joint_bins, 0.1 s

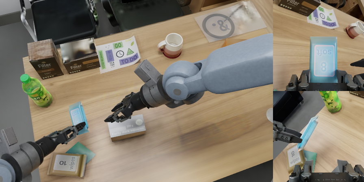R joints -114 -57 69 119 134 -11 -1, 396 55 169, 15 66 -73, 69 -60 -41, 49. L joints 55 6 -4 -129 -128 21 -7, 396 160 159, 46 -62 -63, -19 -77 61, 51. Camera 119 51 899, 41 -13 -90, -30 -96 0

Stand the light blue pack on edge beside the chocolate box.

125 131 131 132 137 136 133 118 128 128 128 128 128 128 128 97
